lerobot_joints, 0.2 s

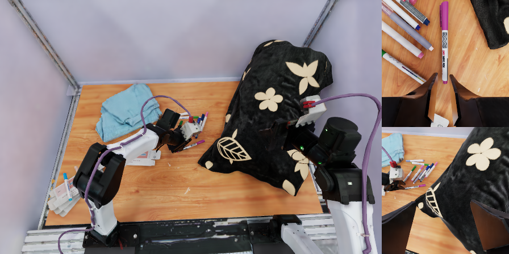R joints 1 51 68 -41 -18 0, 274 -251 333, 86 32 -39, 29 -95 -13, 88. L joints -31 111 72 -21 20 32, 350 49 39, 21 -52 -83, -92 -38 1, 22. Camera -34 21 902, 49 -2 -87, -2 -100 1
{"right_j1.pos": 0.5, "right_j2.pos": 51.4, "right_j3.pos": 68.4, "right_j4.pos": -40.5, "right_j5.pos": -17.6, "right_j6.pos": 0.0, "right_grip.pos": 100, "left_j1.pos": -30.8, "left_j2.pos": 111.5, "left_j3.pos": 72.0, "left_j4.pos": -21.4, "left_j5.pos": 19.6, "left_j6.pos": 31.6, "left_grip.pos": 25}

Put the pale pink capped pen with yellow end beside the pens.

{"right_j1.pos": 0.5, "right_j2.pos": 51.4, "right_j3.pos": 68.4, "right_j4.pos": -40.5, "right_j5.pos": -17.6, "right_j6.pos": 0.0, "right_grip.pos": 100, "left_j1.pos": -29.8, "left_j2.pos": 104.9, "left_j3.pos": 71.0, "left_j4.pos": -26.5, "left_j5.pos": 17.2, "left_j6.pos": 27.4, "left_grip.pos": 26}
